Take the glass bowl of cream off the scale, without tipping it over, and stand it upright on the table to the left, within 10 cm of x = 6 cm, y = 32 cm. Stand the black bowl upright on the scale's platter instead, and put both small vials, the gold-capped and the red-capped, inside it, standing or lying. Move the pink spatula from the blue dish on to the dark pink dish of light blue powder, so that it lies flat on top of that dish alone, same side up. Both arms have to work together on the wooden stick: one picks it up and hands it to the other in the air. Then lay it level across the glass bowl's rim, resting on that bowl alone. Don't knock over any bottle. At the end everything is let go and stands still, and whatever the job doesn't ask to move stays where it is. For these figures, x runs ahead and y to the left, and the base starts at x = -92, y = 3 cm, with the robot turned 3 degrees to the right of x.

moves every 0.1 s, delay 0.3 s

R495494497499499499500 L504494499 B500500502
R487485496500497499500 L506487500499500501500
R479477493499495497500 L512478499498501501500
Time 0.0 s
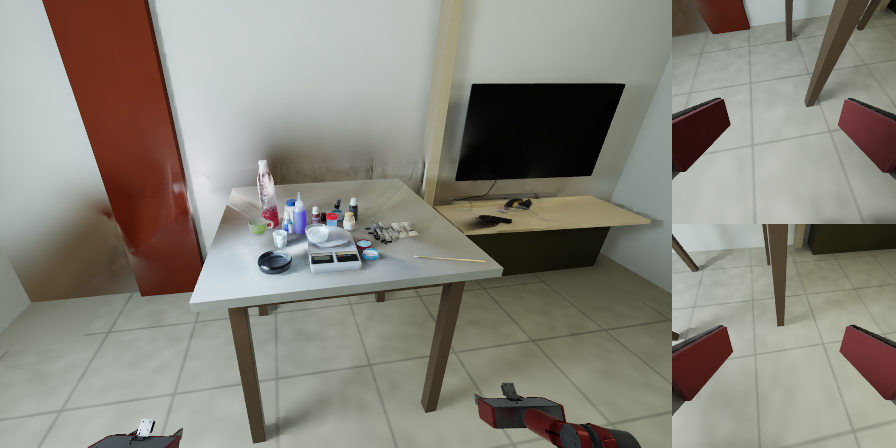C526 R605698388501568573600499500092e610659256 L390707373497567574600504500092e387662239 E500526

R474471490498493496500 L516472498497501500500
R469465487497490494500 L520465497497501500500
R466461485496488493500 L523460496496502501500
R466460485496487492500 L525459497495502501500
R467461486496487492500 L524458496495502500500
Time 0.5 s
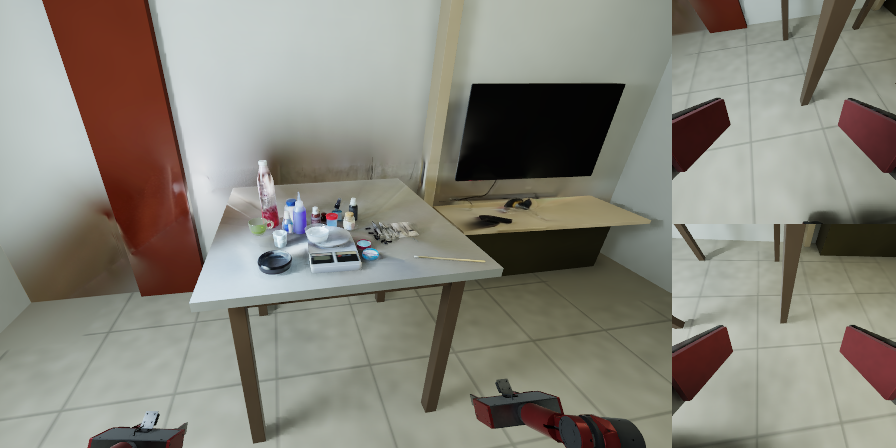C526 R598689384499571570599492509092e609659257 L397697371499570571600503498092e389662242 E500526

R468462486495487492500 L524458497495502500500
R468462487496487492500 L525457497495502500500
R469463488496487492500 L525457497494502500500
R470464488496487492500 L524456498495502501500
R470465488496486492500 L524457497494503501500
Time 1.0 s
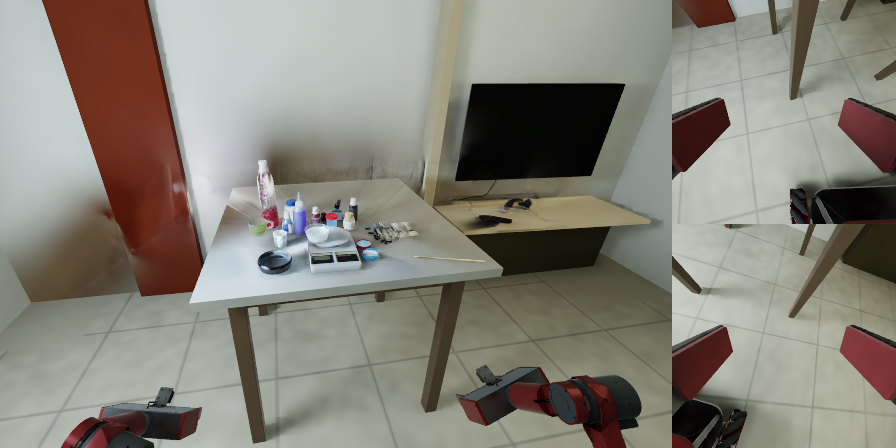C526 R581670375495579561591478535092e608656268 L411676368502577564600503493092e398661255 E500526

R470466487495486492500 L525457497494503500500
R470465487496487492500 L526456498495502500500
R470464487496487492500 L526455498495502500500
R469464486496487492500 L525455497495502500500
R469462486496486492500 L525456497495502500500
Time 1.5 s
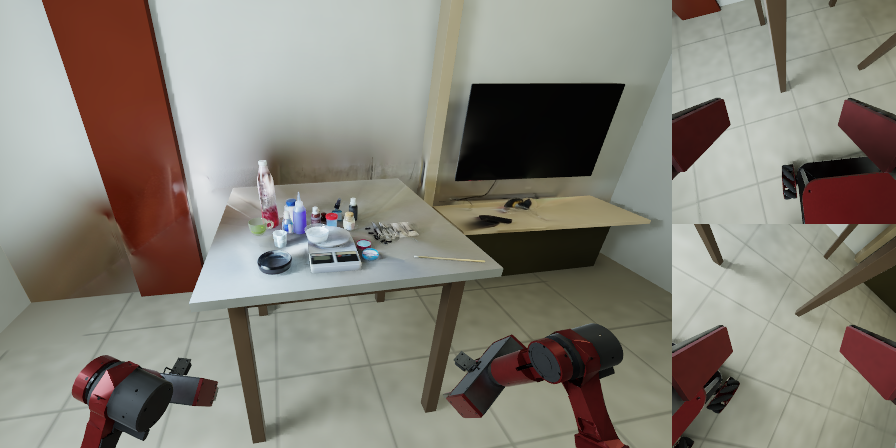C526 R567653367494586551574470559092e603648287 L425654364505584554599502488092e411654278 E500526

R467461486496486491500 L525455497495502500500
R466461484495487491500 L526455496495502500500
R466459484496487492500 L525456496496502500500
R466460483496488493500 L524457497496501500500
R470465486497490495500 L521464497497501500500
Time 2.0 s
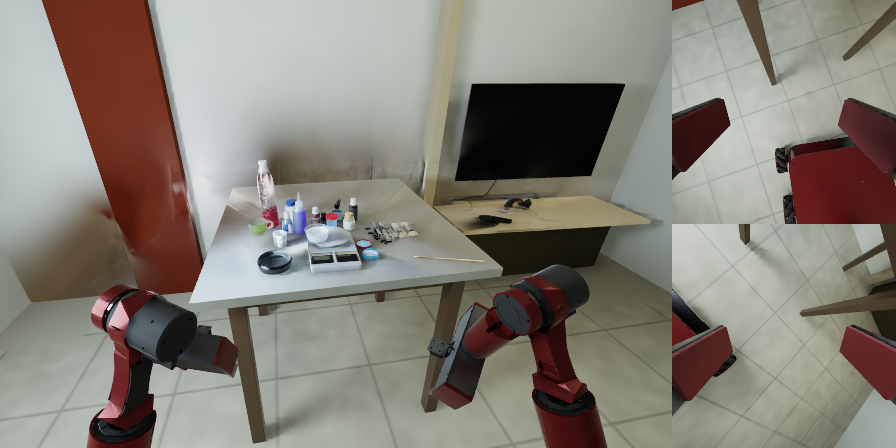C526 R551635359498591541551466579092e591633307 L439631361508590543598500483092e427638299 E500526

R474470488499492496500 L518468498499501500500
R480478491500495497500e472483504 L512477499
R486485494500497499500e477490499 L508485500499500500500
R491492496 L504492500
R496497499 L501496501
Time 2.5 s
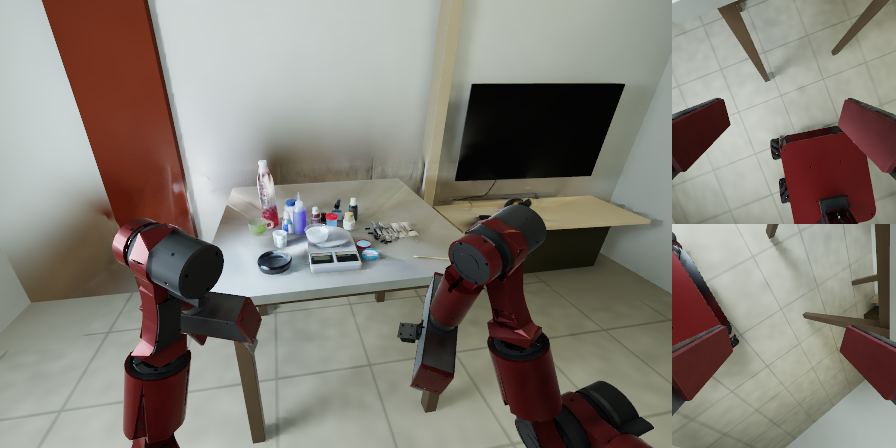C526 R537618352502594534532467589092e576617319 L451613359509592538598499479092e441621309 E500526

R497498500 L499498501
R497498499
R498498499
R498498499
R498499500
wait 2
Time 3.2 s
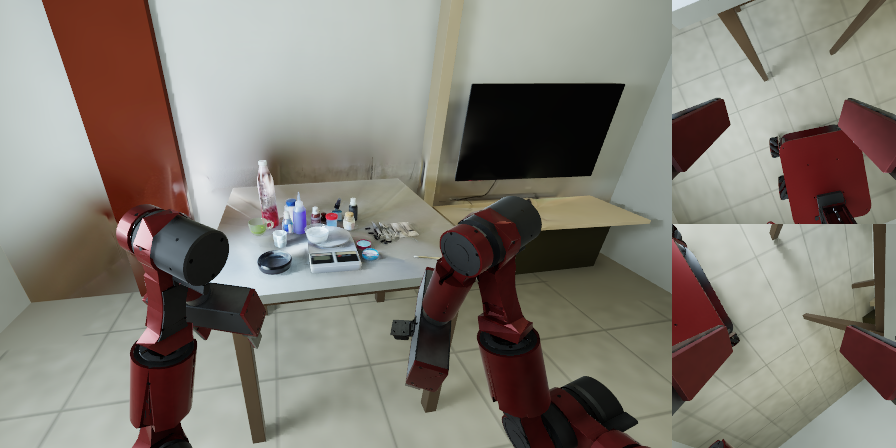C526 R534616351502594534530467590092e571614319 L453610358509593537598499479092e443617310 E500526

hold
Re511494508
Re523487515
Re526484517
Re527481513
R503500501e530478509
R504499501e532473507
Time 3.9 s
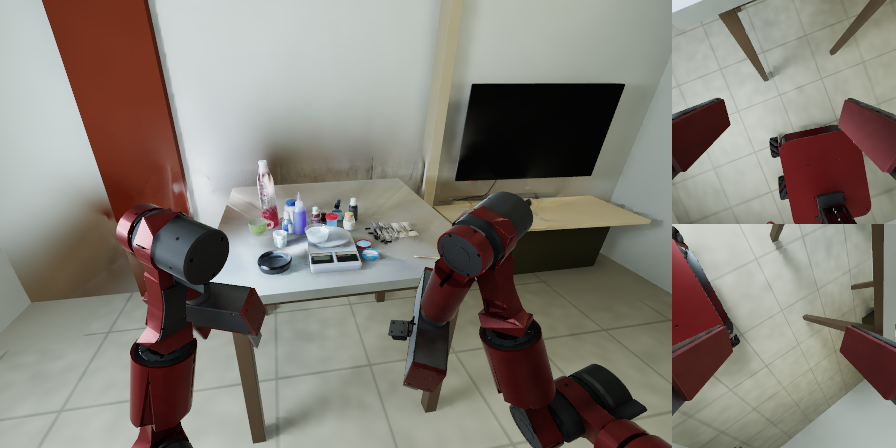C526 R533615350501594534529467590092e575611321 L453610358509593537598499479092e443617310 E500526

R503501499e532472507
R503504499e532474505 L500503500
R502507498e531476503 L500505500
R502509497e529477502 L500507499
R502510497e528478501 L500509499
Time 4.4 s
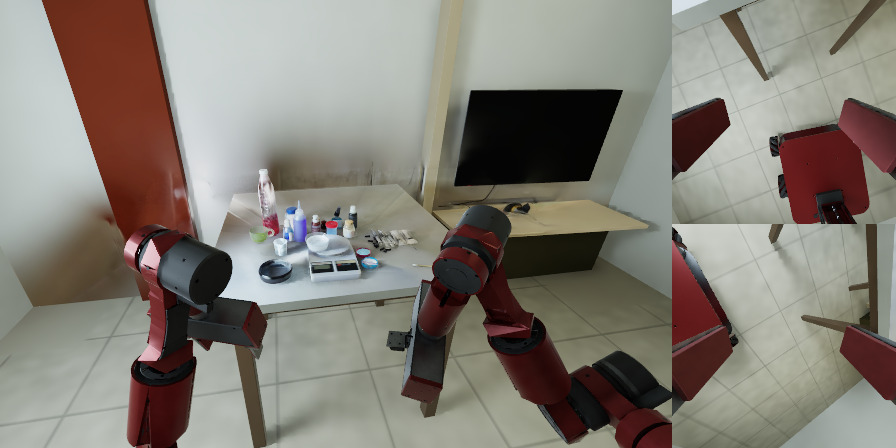C527 R534622350501594535528466590092e587611323 L454618357509593536598499480092e443623305 E500526

R501511497e525479500 L500509499
R501511498e524479499 L500509499
R501511498e522480499 L500510499
R501511498e520480499 L500510499
R501511498e519481499 L500509499
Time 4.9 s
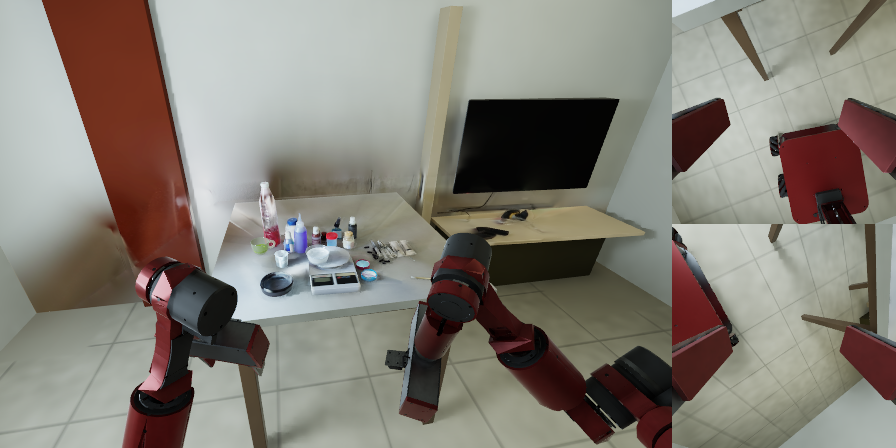C527 R534631353501594535529467590092e596609327 L453626360509593536598499480092e438629302 E500526

R501510498e517481498 L500509499
R501510499e516481498 L501509500
R501510499e515481499 L500509499
R501510498e514481499 L500509499
R501509499e512481498 L500509500
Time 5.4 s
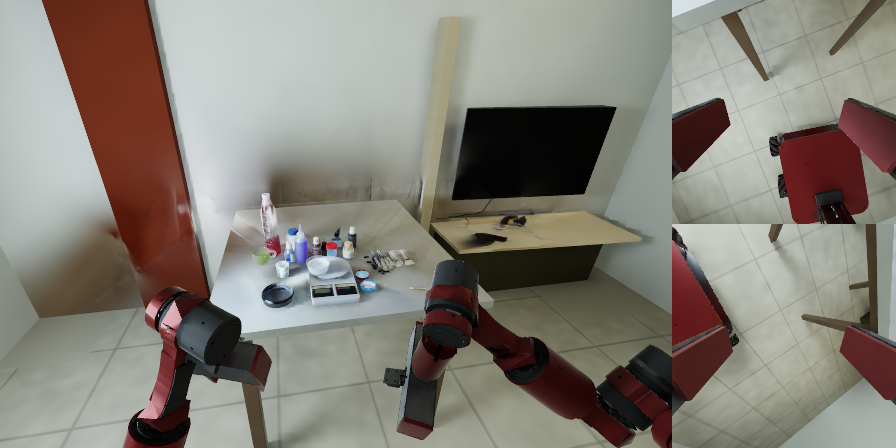C526 R537642351501594534528467590092e606609326 L456637358509593536598498481092e438636292 E500526

R501509499e511481498 L500508499
R501509499e510482499 L500508499
R500508499e508484499 L500508500
R500508499 L500508500
R501509500 L500508499
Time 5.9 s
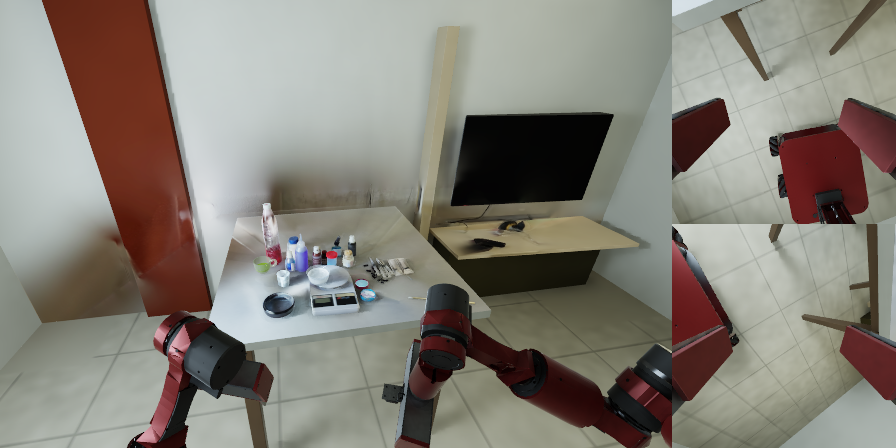C526 R535656352501594534529467590092e608614325 L454651360509593536598498480092e432646289 E500526

R501509500 L500508500
R500507499 L500506500
R500505500 L500504500
R500502500 L500503500
hold
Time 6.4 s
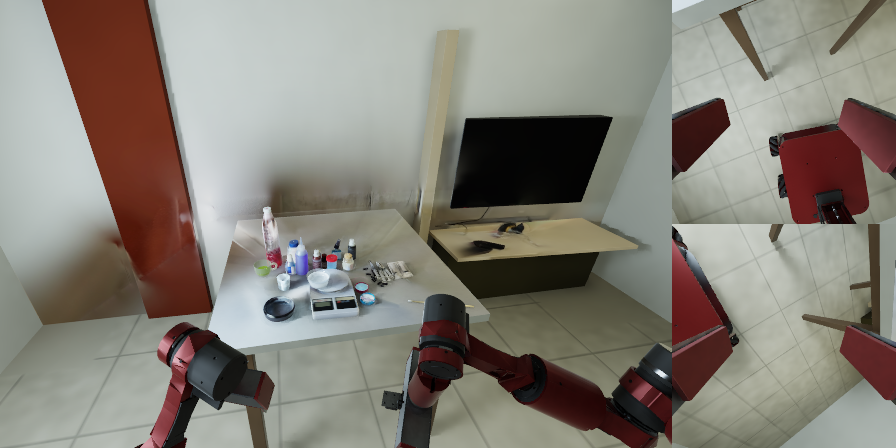C526 R537660347502594534531467589092e611614319 L456656356509593536598498479092e431648282 E500526

hold
hold
hold
E597640
E597640
E552595
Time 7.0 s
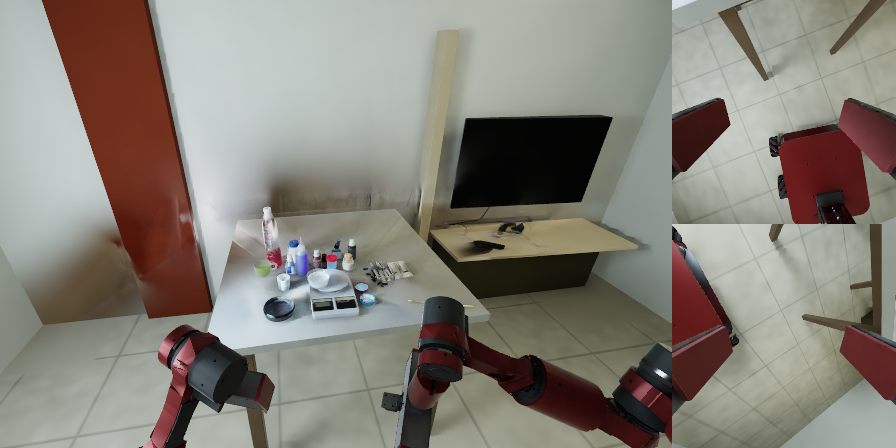C526 R536661347502594534531467589092e611614319 L455657356509593536598498479092e431648282 E502529

E512527
hold
hold
B505499499
B510498499
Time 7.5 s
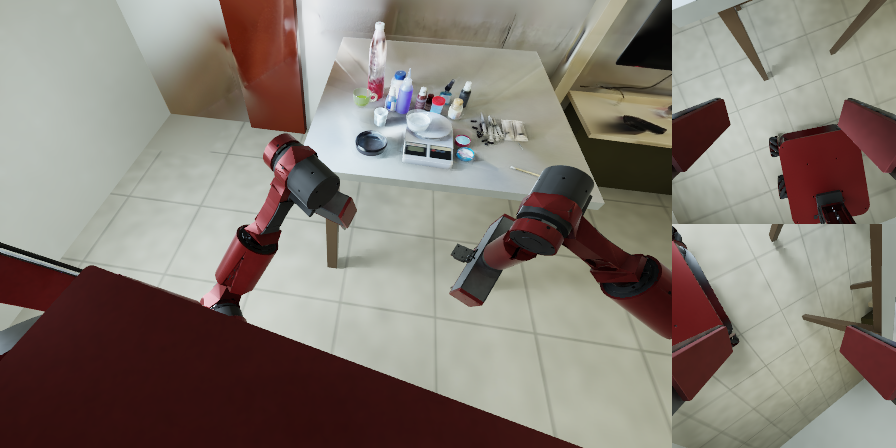C554 R571651331513594532557467575092e633603281 L497646365520593531586498449092e450638302 E519554

B515497499
B518497499
B519496499
B519496499
B519496499
B520496499
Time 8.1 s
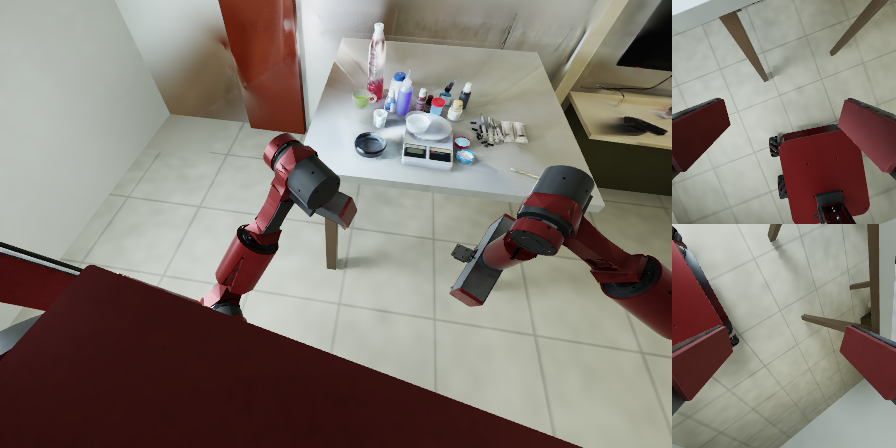C554 R571652334513594532557467575092e633605283 L497647367520593531586498449092e450639304 E519554

B520496499
B520496498
B520496499
B519496499
B519496499
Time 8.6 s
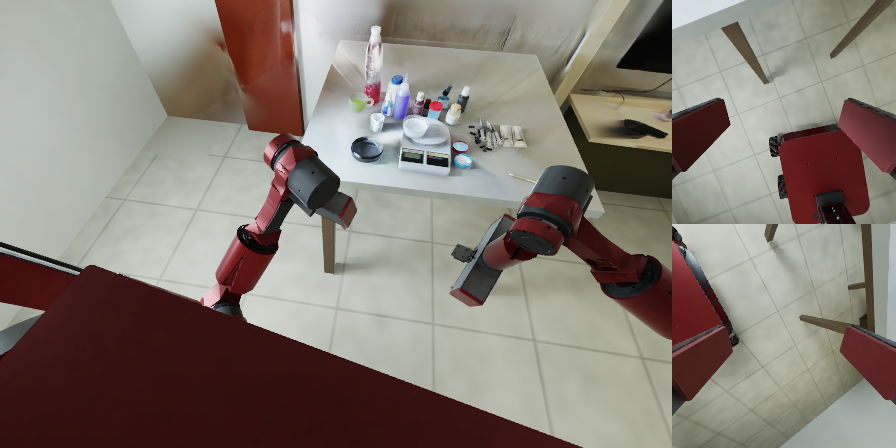C554 R573652328513594532558467575092e634605277 L499648362520593531586498449092e452640299 E519554

B519495498
B519495498
B520495498
B520496498
B520496499
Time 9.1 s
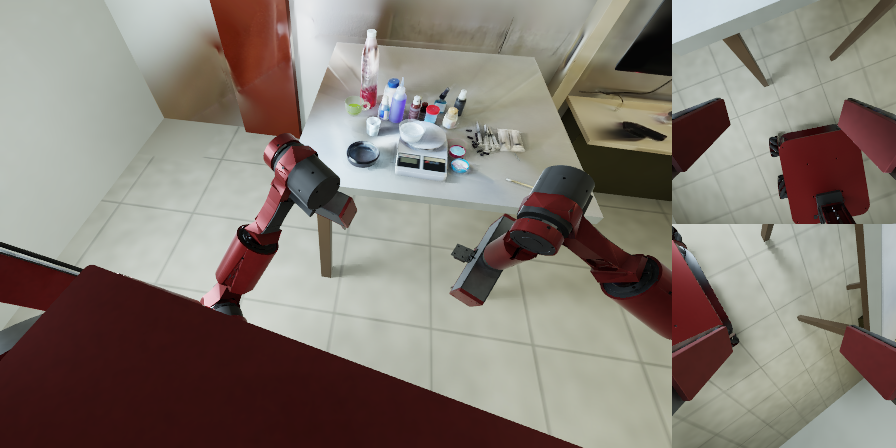C555 R572651329513594532557467575092e633604279 L497647363520593531586498449092e451639300 E519554

B519496499
B519496499
B519496498
B519496498
B520496499
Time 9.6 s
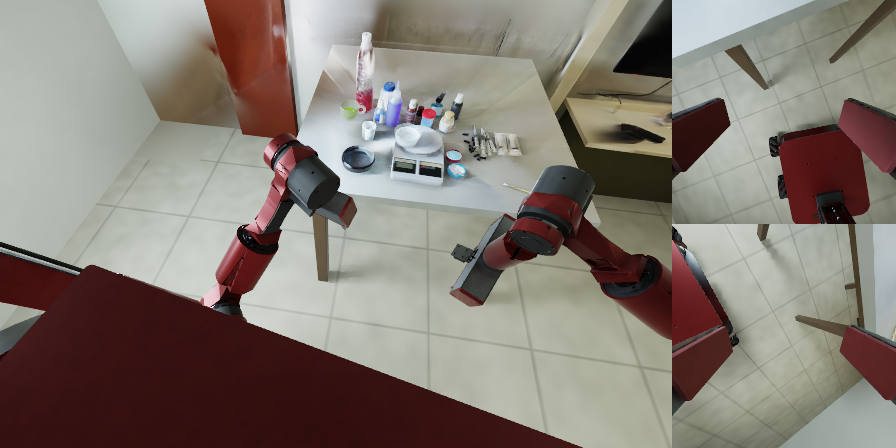C554 R573654329513594532558467574092e635607278 L499649363521593531585498448092e452641301 E519554

B520496499
B520496499
B520496498
B519495498
B519495498
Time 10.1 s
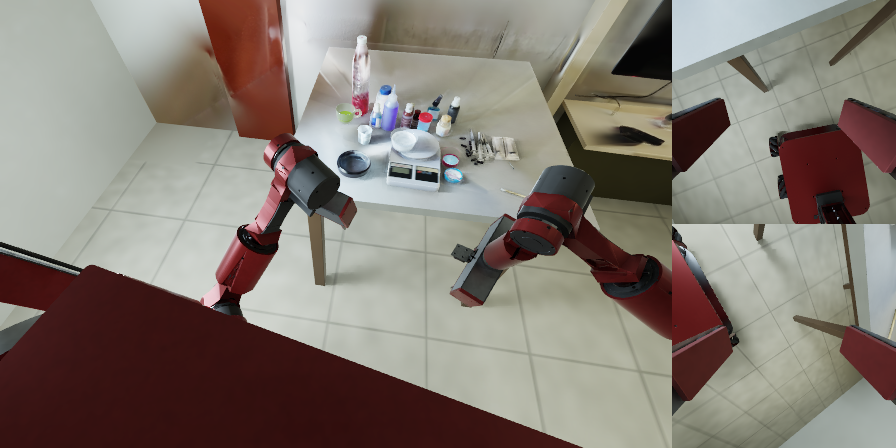C554 R570653326513594532558467575092e632606275 L496648360521593531586498448092e449640298 E519554

B519495499
B519496499
B520496499
B520496498
B520496498
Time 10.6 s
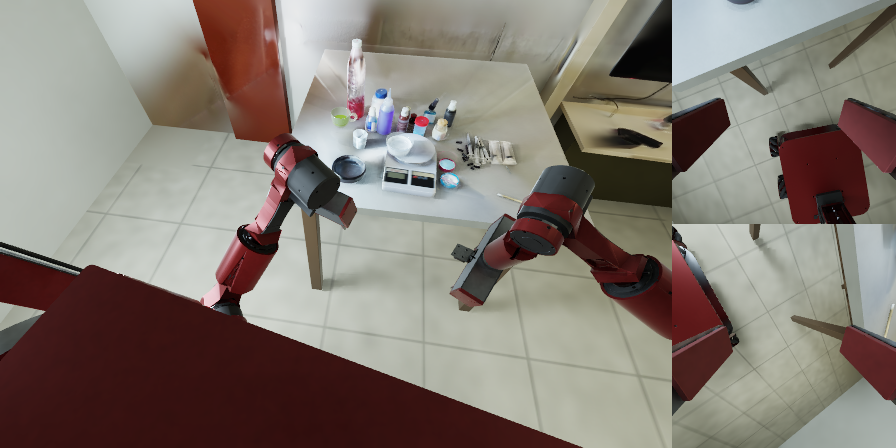C555 R575655328513594532558467575092e637608278 L501651362520593531586498449092e454643300 E519554

B520496498
B519496499
B519496499
B519496499
B519496499
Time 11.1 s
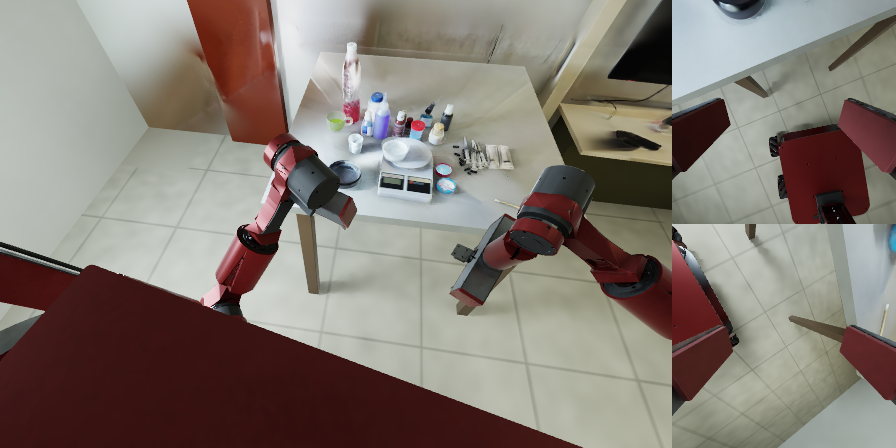C554 R571655330513594532558467575092e633608279 L497650364521593531586498448092e450642302 E519554

B519496498
B520496498
B520495498
B520495499
B520495499
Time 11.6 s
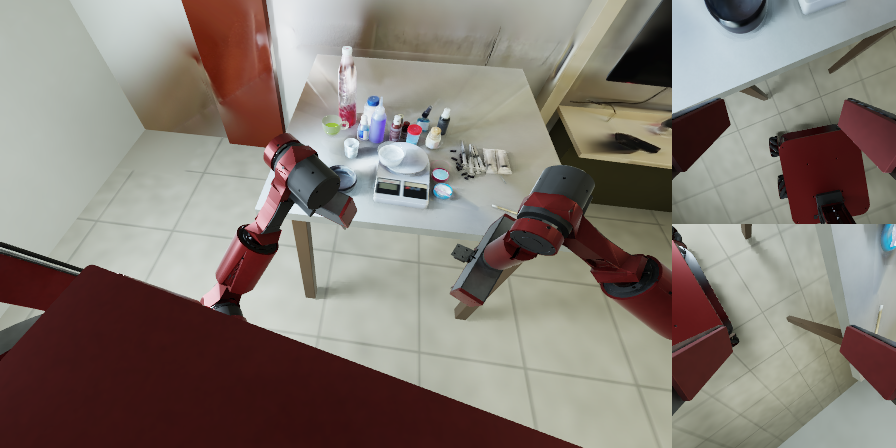C554 R575653334513594532558467574092e636606283 L501648368521593531585498448092e454640306 E519554

B519496498
B519496498
B519496498
B519496499
B520496499
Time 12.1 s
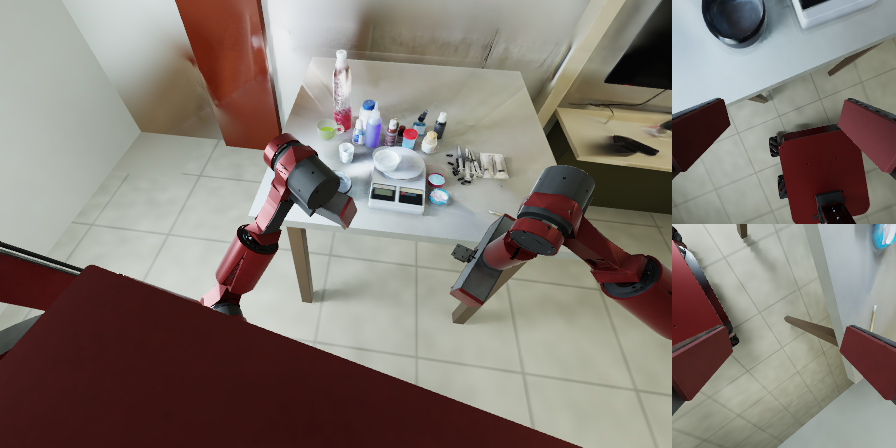C554 R574656332513594532558467575092e636609281 L500652366520593531586498449092e453643303 E519554

B520496499
B520496498
B520496498
B519496498
B519496498
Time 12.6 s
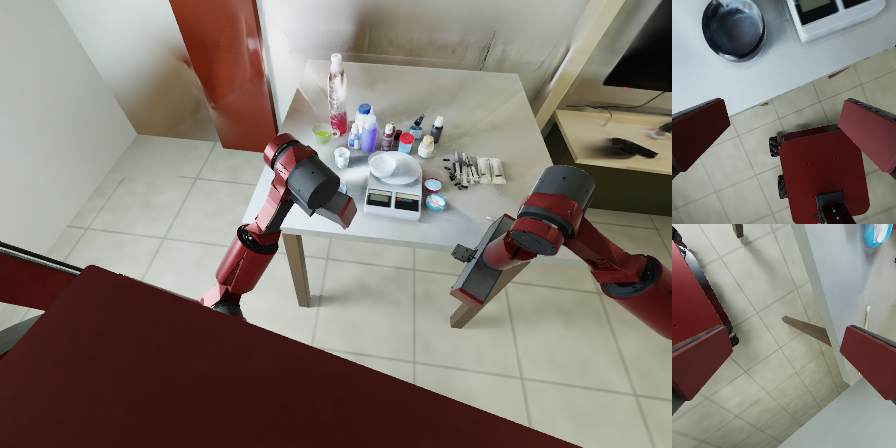C555 R572655330512594532556467576092e635608280 L498650363520593532587498450092e452642299 E519554

B519496499
B519496499
B520495499
B520495499
B520495498
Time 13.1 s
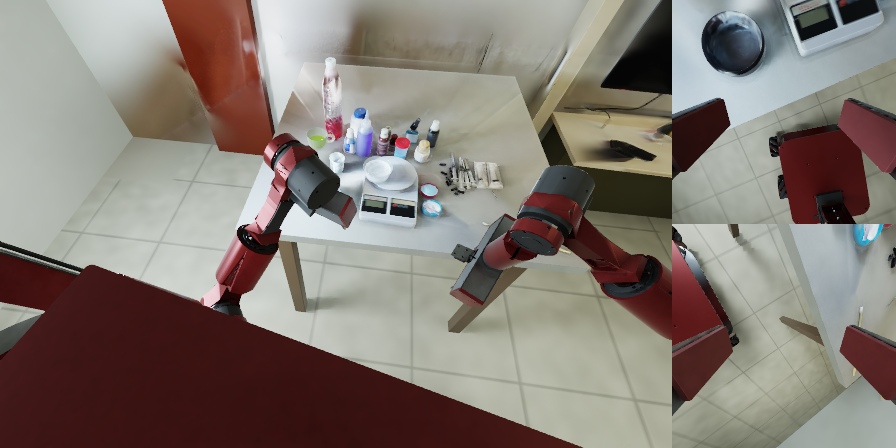C554 R572649327513594532558467574092e633602276 L498645361521593531585498448092e451637299 E519554

B520496498
B519496498
B519496499
B519496499
B519496499
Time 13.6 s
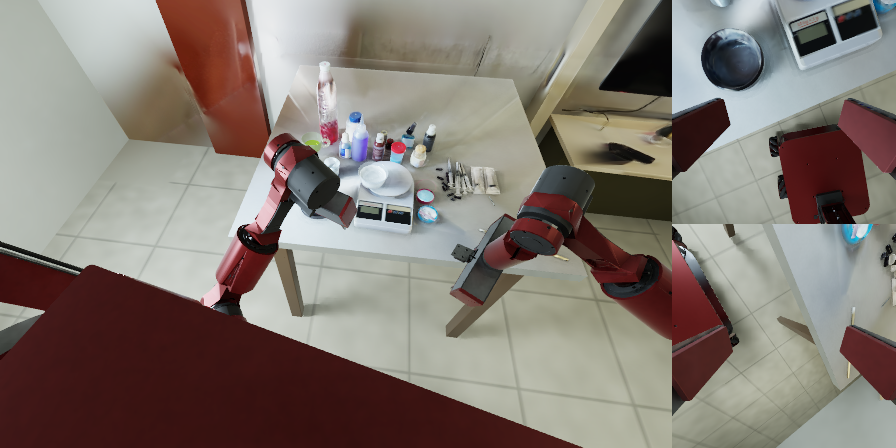C554 R573656329513594532558467575092e634609279 L499651363521593531586498448092e452643301 E519554

B520496498
B520496498
B520496498
B520496499
B519496499
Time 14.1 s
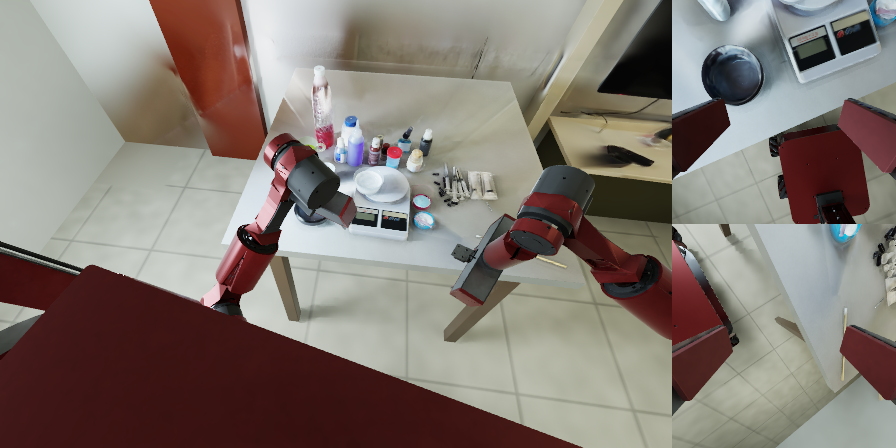C554 R570655330512594532556467576092e633607281 L495650362520593532587498451092e450642299 E519554

B519496499
B519496499
B519495498
B520495498
B520495498
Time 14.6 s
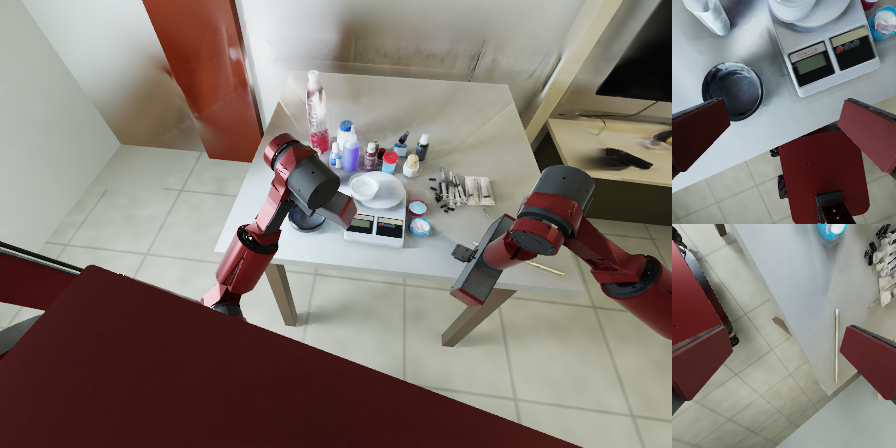C555 R573655327513594532557467575092e635608277 L499650361520593531586498449092e452642299 E519554

B520496498
B520496499
B519496499
B519496499
B519496499
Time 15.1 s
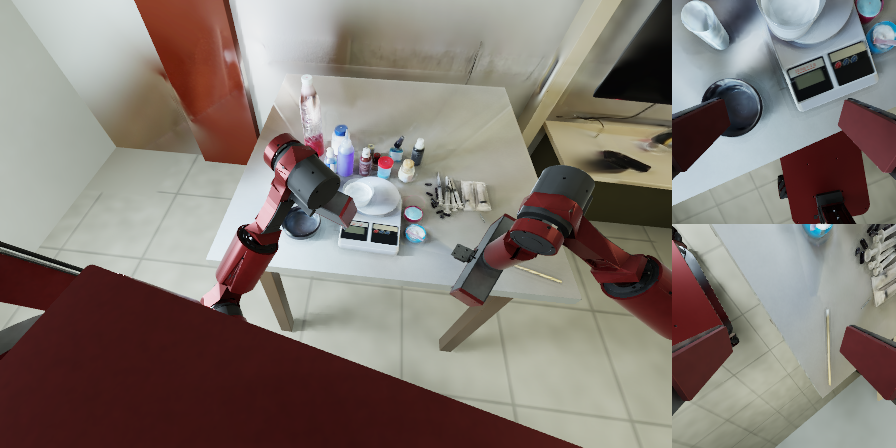C554 R571654331512594532556467576092e634607282 L496650363520593532587498451092e451641300 E519554

B519496498
B520496498
B520496498
B520496498
B520496499
